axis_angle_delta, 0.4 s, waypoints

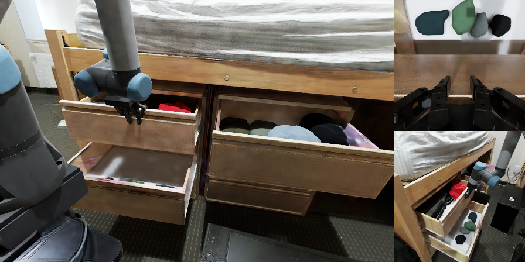R 480 118 -508, 25 5 -97, -21 98 0, 31. Camera -135 -374 -128, 83 28 -49, 34 -94 4

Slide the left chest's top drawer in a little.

position: -2.5 -0.5 2.2; rotation: -0.21 0.98 0.00 4.6; gripper: 3.1
